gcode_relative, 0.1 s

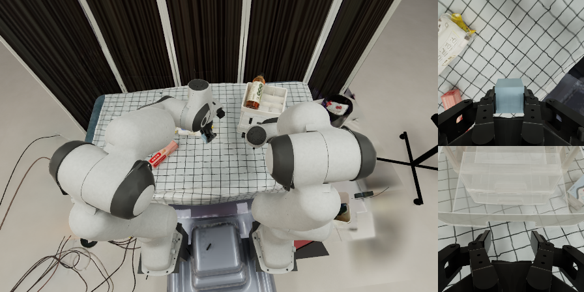R 435 -203 155, 52 -14 -84, -27 -96 0, 53. L 400 40 232, 2 -1 -100, -76 -65 -1, 30. Camera -192 -31 1112, 52 1 -85, -1 -100 -2

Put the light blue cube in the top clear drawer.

T1 G91 G1 X-3.8 Y-4.2 Z3.8 A0.0 B0.8 C0.1 S53.7
T2 G91 G1 X3.2 Y-7.1 Z0.5 A0.2 B0.0 C1.4 S0.2
